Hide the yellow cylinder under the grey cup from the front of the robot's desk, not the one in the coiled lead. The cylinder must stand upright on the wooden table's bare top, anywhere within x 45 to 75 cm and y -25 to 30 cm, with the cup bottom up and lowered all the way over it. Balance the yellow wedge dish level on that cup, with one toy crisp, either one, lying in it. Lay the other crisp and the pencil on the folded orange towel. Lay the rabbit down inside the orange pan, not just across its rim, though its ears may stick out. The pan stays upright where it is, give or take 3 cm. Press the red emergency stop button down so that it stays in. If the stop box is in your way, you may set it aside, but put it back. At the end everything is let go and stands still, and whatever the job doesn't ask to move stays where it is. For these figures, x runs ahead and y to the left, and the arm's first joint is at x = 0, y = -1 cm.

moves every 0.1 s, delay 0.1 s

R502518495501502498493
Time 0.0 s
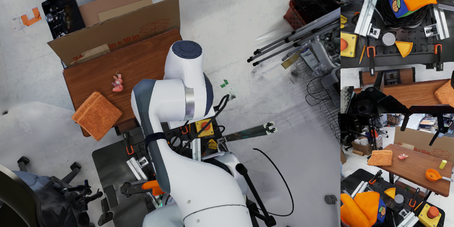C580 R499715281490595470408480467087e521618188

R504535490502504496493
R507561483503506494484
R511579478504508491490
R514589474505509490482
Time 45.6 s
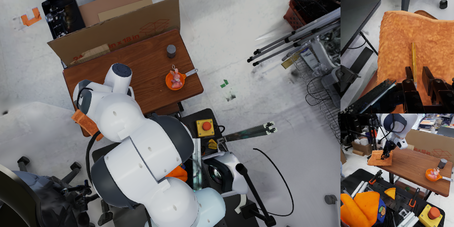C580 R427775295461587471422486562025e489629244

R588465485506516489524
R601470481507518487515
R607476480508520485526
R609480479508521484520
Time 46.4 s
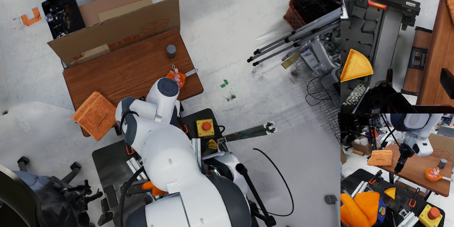C580 R485765288477597490449497586078e509617217

R604496486507521484514
R603499487506521484505
R601503488505521484500
R600506489504520484500
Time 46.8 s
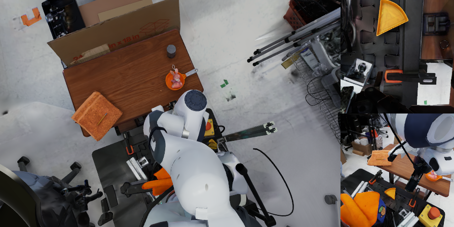C580 R511766284488599496465500594088e514616209

R585507491504517486500
R569507494503514488500
R543505498503509492500
R523504501502504494500
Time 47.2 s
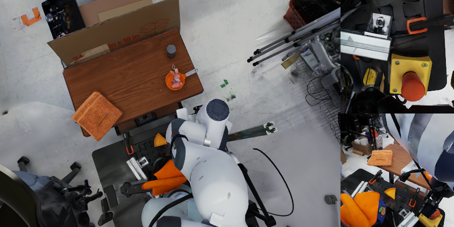C580 R533767281498600498481502598088e515616207

R511504504502501496500
R507503504502500497500
R506503505502500497500
R506503505502500497500
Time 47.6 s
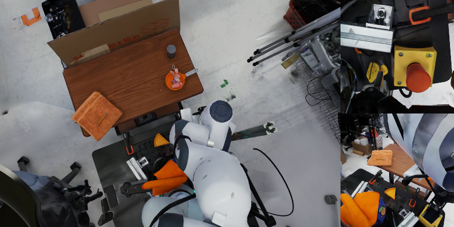C580 R535767281499600499483501598088e515616208

R505503503501500497500
R503502502
hold
hold
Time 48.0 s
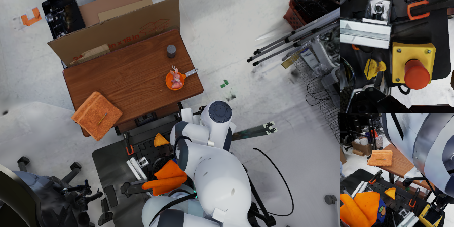C580 R536768282502600499483501598088e515616209

hold
hold
hold
R500510501500502500500
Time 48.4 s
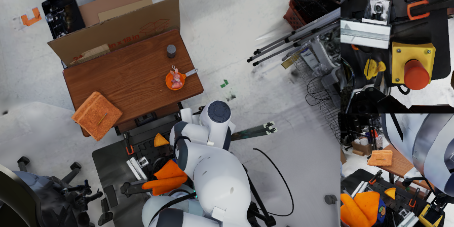C580 R536768282502600499483501598088e515616210

R500521501500505501500
R500532500500505501500
R499539499499505501500
R499540498498504501500
